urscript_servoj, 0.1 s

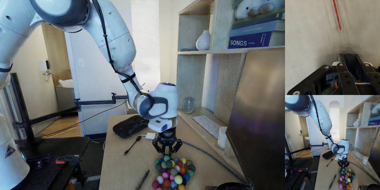R joints 10 43 3 -112 -8 155 115, 583 139 -1, 0 -1 -100, 99 -12 0, 21. Camera 452 -386 456, 5 96 -28, 100 -6 -3
servoj([0.1792, 0.7421, 0.0447, -1.9632, -0.1382, 2.7103, 2.0058])
rq_move(194)

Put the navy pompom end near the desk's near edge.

servoj([0.1114, 0.6268, 0.1037, -2.0174, -0.1655, 2.6442, 1.8038])
rq_move(255)
